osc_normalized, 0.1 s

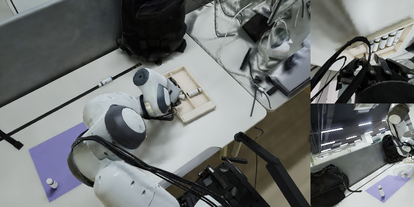R 511 -385 60, -5 -56 -83, 87 -43 24, 31. Camera 37 102 1117, 41 -30 -86, -59 -81 0

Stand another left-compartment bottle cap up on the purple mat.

[0.000, 0.000, 0.000, 0.005, -0.006, -0.001, 0.22]
